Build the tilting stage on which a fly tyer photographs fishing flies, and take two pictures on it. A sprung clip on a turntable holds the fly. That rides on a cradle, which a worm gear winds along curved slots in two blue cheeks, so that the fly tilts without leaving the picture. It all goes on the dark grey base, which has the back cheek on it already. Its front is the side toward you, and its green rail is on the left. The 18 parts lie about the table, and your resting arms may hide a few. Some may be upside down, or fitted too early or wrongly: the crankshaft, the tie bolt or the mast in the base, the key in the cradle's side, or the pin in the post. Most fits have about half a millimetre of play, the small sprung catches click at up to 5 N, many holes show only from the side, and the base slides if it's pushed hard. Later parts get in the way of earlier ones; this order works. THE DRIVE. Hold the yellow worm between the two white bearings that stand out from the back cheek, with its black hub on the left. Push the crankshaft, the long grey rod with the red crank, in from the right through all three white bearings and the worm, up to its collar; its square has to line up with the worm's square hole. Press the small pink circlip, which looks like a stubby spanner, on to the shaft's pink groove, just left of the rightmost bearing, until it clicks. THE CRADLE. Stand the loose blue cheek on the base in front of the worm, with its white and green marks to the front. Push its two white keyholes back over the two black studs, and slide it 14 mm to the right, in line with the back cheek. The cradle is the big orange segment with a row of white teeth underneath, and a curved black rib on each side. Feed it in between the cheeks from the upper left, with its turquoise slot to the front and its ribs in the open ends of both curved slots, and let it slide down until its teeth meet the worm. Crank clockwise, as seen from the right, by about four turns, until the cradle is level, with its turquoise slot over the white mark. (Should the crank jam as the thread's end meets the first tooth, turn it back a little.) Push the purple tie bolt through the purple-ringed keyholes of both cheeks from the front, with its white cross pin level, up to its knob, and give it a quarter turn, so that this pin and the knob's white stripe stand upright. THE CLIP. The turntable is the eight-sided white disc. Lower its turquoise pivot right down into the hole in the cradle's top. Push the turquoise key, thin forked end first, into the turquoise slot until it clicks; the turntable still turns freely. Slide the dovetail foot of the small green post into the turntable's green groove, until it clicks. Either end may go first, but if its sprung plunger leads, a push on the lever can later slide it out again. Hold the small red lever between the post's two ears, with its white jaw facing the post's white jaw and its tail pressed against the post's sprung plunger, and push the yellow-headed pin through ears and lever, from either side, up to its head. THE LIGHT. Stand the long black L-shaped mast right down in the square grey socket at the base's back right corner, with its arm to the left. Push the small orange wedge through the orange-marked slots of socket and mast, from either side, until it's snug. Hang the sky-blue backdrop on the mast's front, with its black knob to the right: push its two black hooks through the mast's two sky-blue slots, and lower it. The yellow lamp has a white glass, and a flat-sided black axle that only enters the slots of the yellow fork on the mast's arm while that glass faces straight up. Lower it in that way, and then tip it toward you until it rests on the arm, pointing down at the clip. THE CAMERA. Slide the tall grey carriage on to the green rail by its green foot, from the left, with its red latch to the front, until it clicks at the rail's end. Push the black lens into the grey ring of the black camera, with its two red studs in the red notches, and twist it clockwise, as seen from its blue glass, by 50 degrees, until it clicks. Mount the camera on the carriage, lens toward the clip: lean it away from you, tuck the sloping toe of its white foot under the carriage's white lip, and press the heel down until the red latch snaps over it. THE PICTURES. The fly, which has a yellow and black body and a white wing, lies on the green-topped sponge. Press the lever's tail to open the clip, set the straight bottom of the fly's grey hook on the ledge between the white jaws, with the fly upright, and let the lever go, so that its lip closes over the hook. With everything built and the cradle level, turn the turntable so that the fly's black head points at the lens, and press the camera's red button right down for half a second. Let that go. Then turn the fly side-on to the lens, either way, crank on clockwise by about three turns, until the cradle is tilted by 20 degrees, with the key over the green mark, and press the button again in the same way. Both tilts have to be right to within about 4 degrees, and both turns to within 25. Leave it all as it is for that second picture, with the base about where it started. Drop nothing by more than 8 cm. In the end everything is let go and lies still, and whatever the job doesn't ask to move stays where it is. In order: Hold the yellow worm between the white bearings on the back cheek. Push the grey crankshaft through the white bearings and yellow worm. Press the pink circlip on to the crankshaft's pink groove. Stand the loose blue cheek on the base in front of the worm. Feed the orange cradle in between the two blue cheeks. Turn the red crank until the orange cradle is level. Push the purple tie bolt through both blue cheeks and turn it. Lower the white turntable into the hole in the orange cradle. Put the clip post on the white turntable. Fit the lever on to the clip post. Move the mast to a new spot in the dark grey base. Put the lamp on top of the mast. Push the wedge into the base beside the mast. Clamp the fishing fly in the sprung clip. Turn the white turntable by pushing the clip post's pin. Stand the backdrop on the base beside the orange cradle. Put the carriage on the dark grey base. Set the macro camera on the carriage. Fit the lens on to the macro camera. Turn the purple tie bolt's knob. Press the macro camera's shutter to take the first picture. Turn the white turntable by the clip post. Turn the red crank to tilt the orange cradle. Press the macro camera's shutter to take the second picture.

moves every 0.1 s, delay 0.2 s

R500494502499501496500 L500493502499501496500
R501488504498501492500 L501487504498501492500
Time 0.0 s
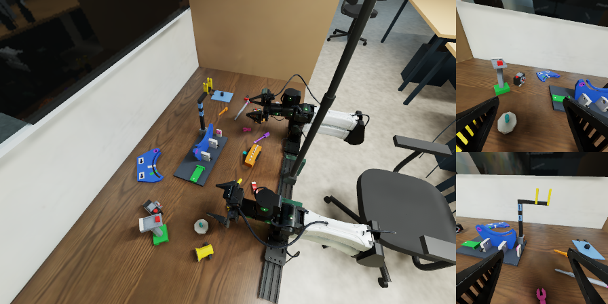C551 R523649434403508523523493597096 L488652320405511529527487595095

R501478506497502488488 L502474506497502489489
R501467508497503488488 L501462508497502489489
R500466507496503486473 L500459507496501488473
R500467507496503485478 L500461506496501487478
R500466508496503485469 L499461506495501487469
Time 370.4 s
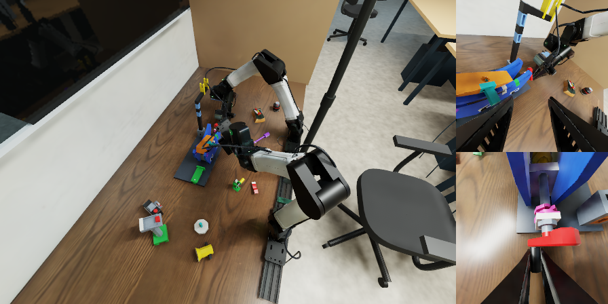C551 R495690436478577440406499533015 L500652396468542585580463548052

R505494500
R505494501
R504496501
R502498501
R501499502
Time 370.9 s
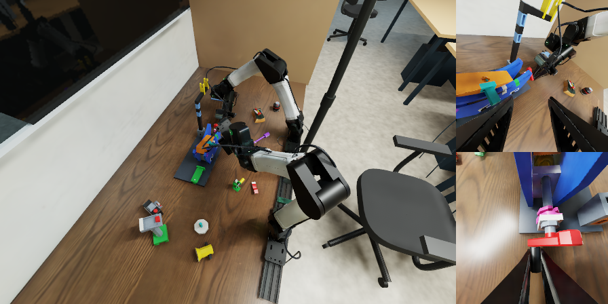C551 R496689435478577440406498533015 L500652396468542585580463548052

R500501502
R500501502
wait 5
R501498501
R503494501
R503488500
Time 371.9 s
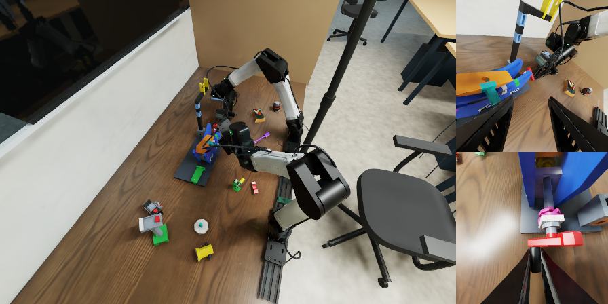C551 R497688435478578441406498533015 L500652396468542585580463548052

R503483500
R499480501
R494480502
R489482504
R485483505
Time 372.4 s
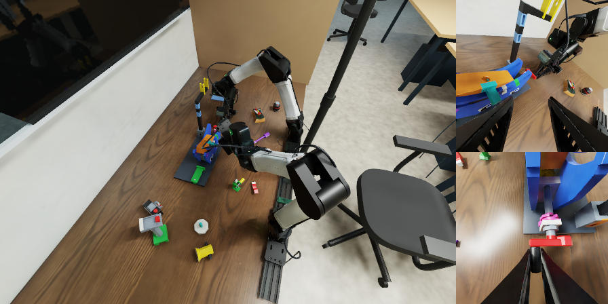C551 R497683435478578441406498533015 L500652396468542585580463548052

R481488506
R481494506
R478500505
R476504506
R479510505
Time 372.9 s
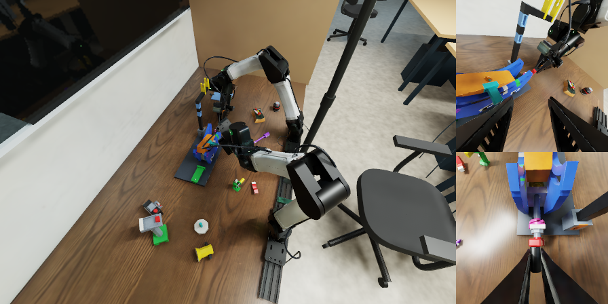C551 R492679437478579442405497532015 L500652396468542585580463548052

R481514504
R485518502
R489523501
R495525499
R501527498497501497500
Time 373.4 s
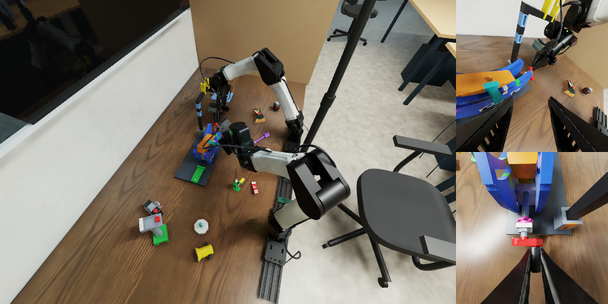C551 R487682439477579443405495532015 L500652396468542585580463548052

R508526496497501497500
R514526494497501496500
R520522492497501495500
R523514492496501495500
R521502492497501497500
